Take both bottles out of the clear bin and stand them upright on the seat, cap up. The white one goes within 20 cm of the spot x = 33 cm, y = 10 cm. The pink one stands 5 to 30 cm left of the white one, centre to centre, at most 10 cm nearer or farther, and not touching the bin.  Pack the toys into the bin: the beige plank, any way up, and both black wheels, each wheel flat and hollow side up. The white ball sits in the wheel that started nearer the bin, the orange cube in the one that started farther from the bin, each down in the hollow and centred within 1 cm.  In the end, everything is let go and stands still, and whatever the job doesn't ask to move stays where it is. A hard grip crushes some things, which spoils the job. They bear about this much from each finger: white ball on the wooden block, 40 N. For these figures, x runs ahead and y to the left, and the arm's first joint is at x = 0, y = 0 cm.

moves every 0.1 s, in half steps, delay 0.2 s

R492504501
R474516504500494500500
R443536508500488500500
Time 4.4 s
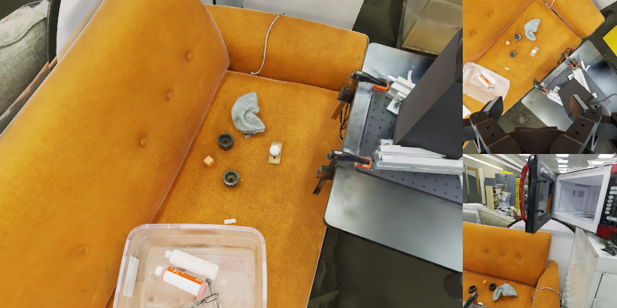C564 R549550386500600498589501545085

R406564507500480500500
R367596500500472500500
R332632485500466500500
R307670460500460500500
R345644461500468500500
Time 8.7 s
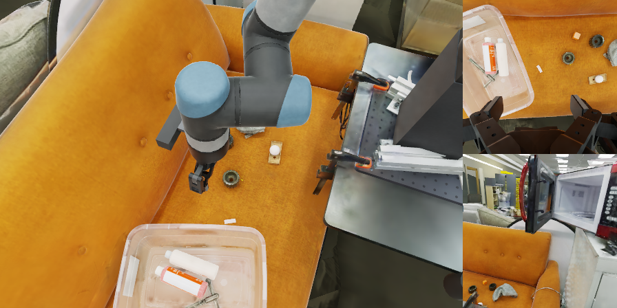C564 R485679329500600501541499591085

R415732643504526501500
R435690618504522501500
R448726636504526501500
R470750647504528501500
R480704620502522502500
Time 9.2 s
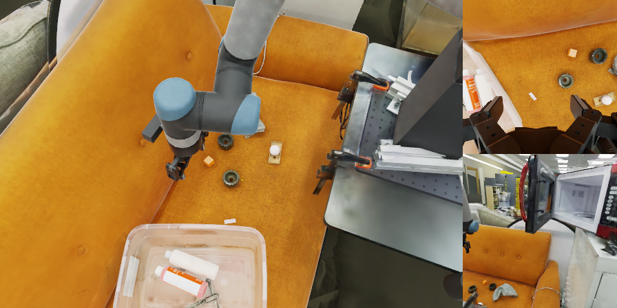C564 R473710348500600502552498585085

R500726629502524502500
R522734628502526502500
R522686600502520502500
R538692600504520501500
R547680588504520501500
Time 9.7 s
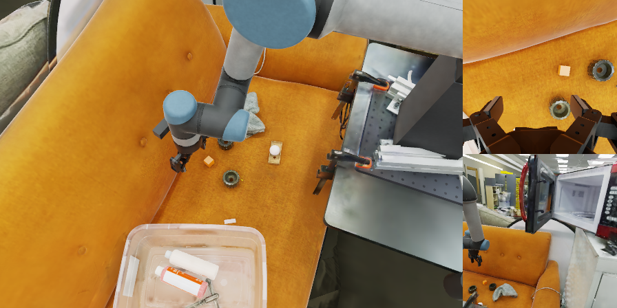C564 R473741364500600503561498579085

R549666580504518501500
R545632564502516502500
R532590544502510502500
R518552528502506502500
R508526517
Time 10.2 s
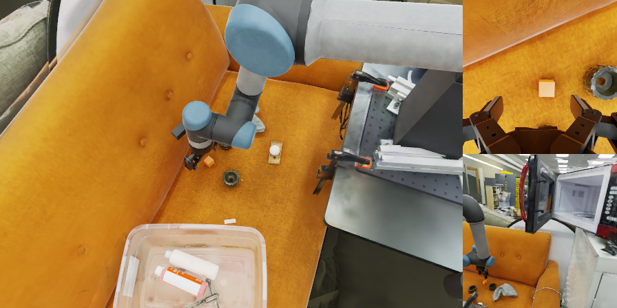C564 R480765376500600504568497573085

R502512512
R499506508
R497502508
R497500506
R497500505
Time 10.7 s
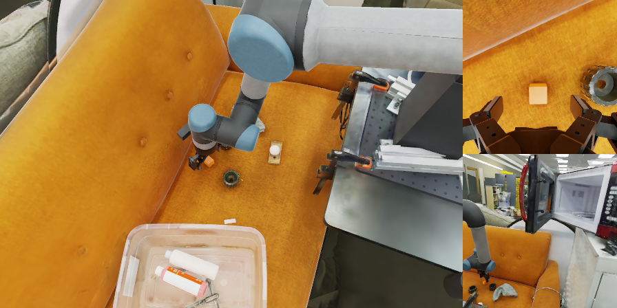C564 R481768377500600505569496573085

hold
hold
hold
hold
hold
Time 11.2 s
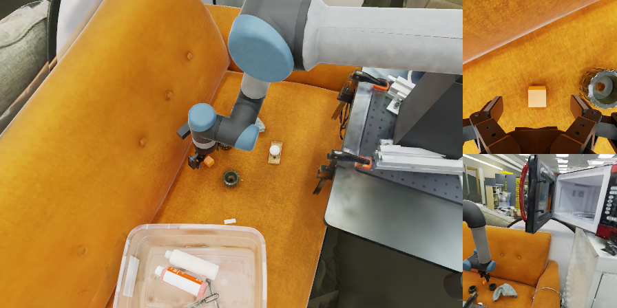C564 R481768378499600505569496572085

R502500498498500500460
R502498498498500500460
R502498498498500498460
R502498500
R502498500500500498470
R500498502500500500485
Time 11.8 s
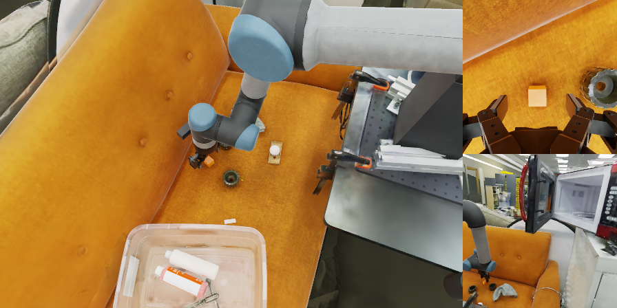C564 R481768377500600505569497572052

R498498502
R496500503
R496508503
R496518503
R496522503
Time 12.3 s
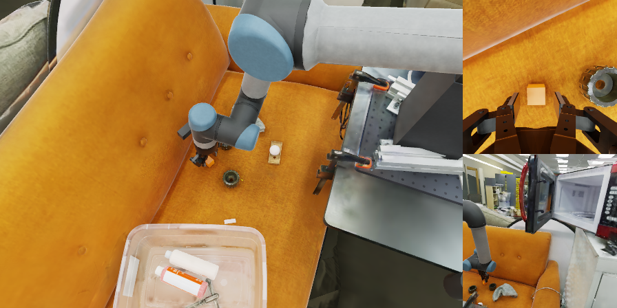C564 R481768378500600504569497572043

R500524500
R502522500
R504518499
R504514499500500498460
R506510497500500498460
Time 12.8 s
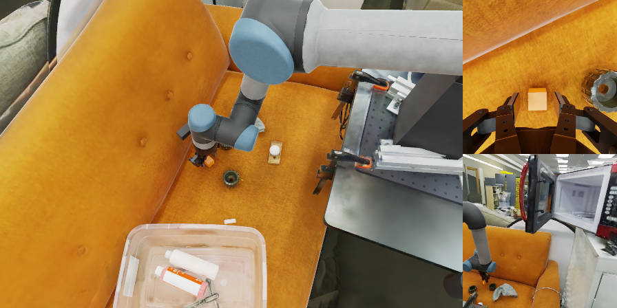C564 R481770378499600505569497572043

R506508497500500498460
R506508497
R506508497500500500471
R506504497500500500480
R506504497500500500480
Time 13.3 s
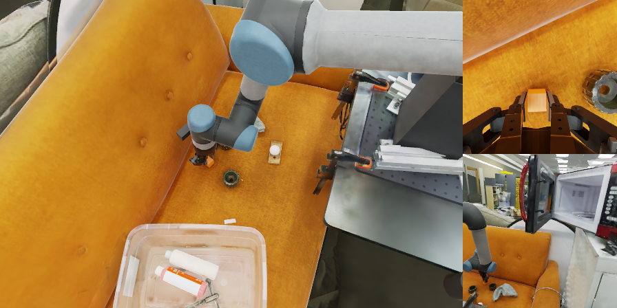C564 R481771378500600505569497572023

R506502497500500500480
R506494497
R506484497
R506476497
R502468500
R500462500
R498460500
R496458501
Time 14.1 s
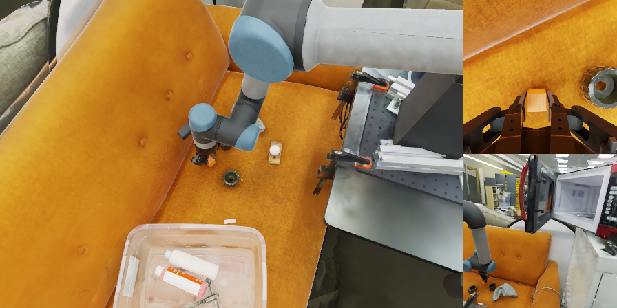C564 R482767378500600504569497572023

R496458501
R496456501
R496456501
R496456501
R496456501
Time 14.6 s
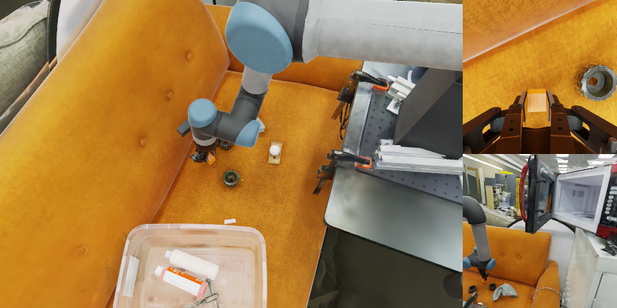C564 R482762378500600504569497572023

R496466501
R496476501
R494484501
R494490501
R496494501
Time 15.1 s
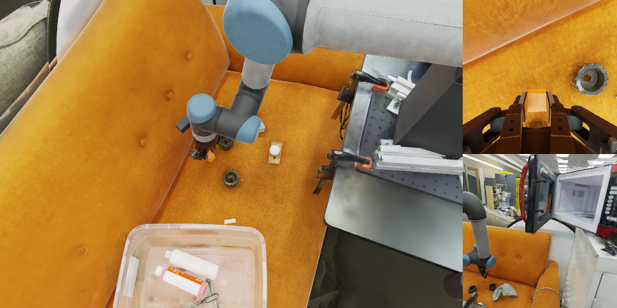C564 R482758378500600504569497572023

R496498501
hold
hold
hold
hold
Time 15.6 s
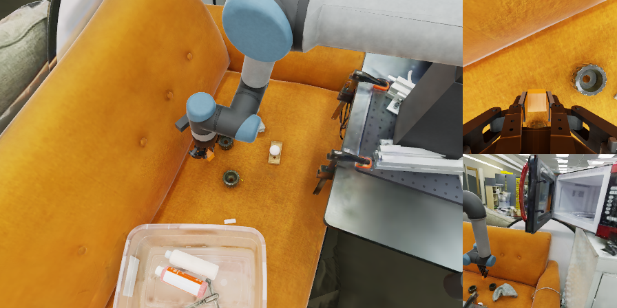C564 R481756378500600505569497572023

R516506528500496500490
R556516583500490502490
R595522636501482504490
R611524646501480504490
R594520614500484502490
R569516573500490500490
R544510538
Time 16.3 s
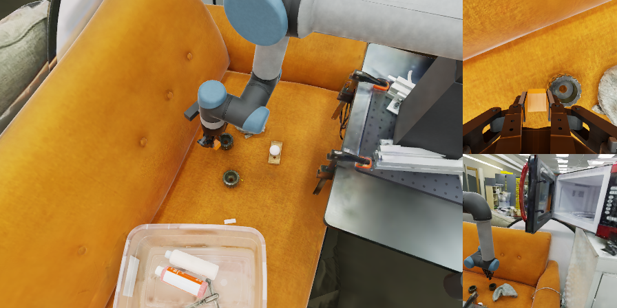C564 R491758394497600505563498577023

R528508516
R519508505
R514506500
R512506498
R508504497
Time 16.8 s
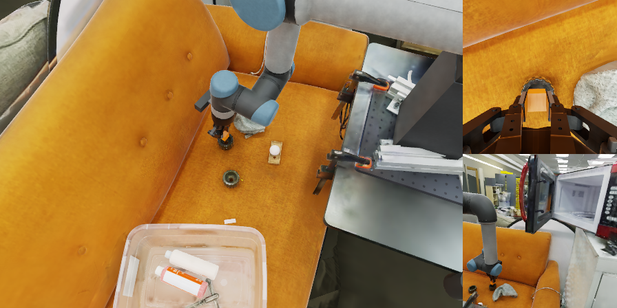C564 R495759398497600505562498578023

R504504497
hold
hold
hold
R496498501
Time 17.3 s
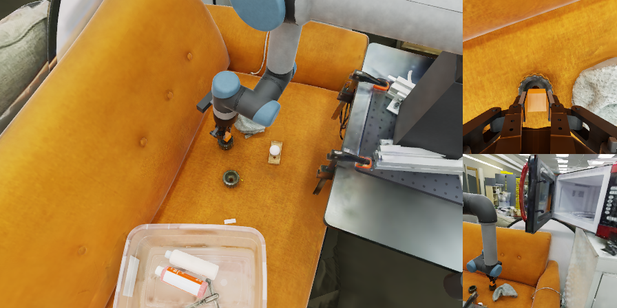C564 R496760398498600505562498578023

R496498501
R496498501
R496498501
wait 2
R498504500
R498512500
R498518500
R500524498
R502528498
R504530497
R504528497
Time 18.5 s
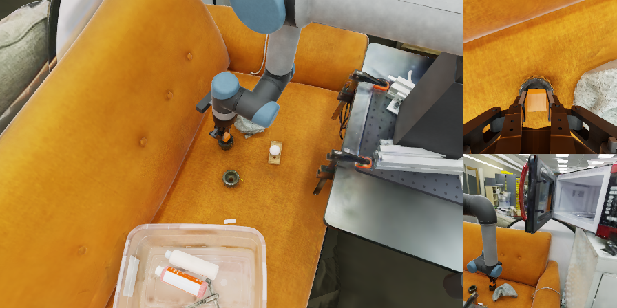C564 R495762398497600505562498578023

R504526497
R504520497
R504516497
R504512497
R506508497
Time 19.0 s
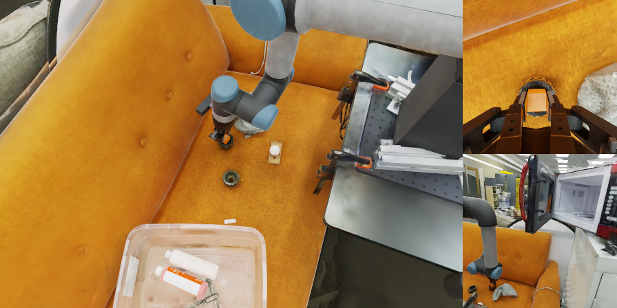C564 R495765398497600505562498578023

R506506497500500500529
R506504497500500500529
R504502497502500500529
R504502499502500500529
R502500500500500500525
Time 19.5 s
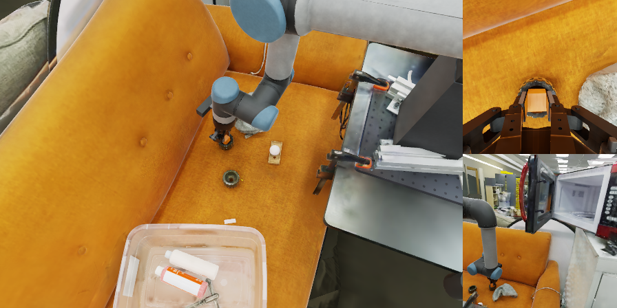C564 R495766398497600505562498578035

R502500500500500500509
R502490500
R500482500
R500472500
R496464503
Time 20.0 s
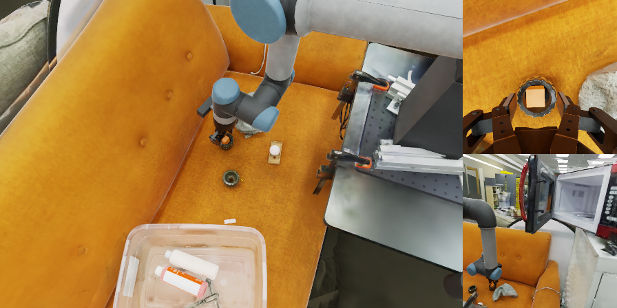C564 R496765397498600505562497578052

R495458505
R493456505
R493454505
R493452505
R491462505
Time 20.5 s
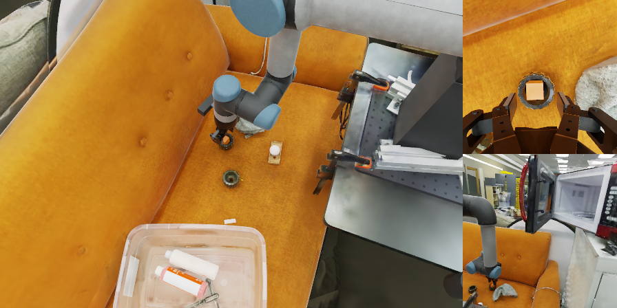C564 R496761397498600505562497578051

R491470505
R491480505
R491486505
R491490505
R493490505
